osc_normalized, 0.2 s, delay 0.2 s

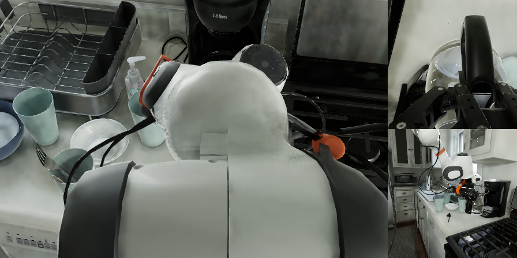R 582 -254 150, 46 -3 -89, 8 100 0, 29. Camera 3 9 906, 60 -21 -77, -35 -94 -2

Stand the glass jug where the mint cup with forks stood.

[-0.091, 0.017, -0.047, 0.000, 0.001, 0.149, 1.00]
